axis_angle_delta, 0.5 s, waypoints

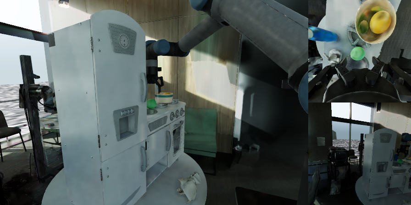R 681 -424 106, -1 1 -100, -99 -12 0, 85. Camera 303 447 207, 38 -91 -17, -92 -38 -1

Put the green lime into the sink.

position: 0.6 0.0 -7.1; rotation: -0.90 0.37 0.24 0.1; gripper: 8.5
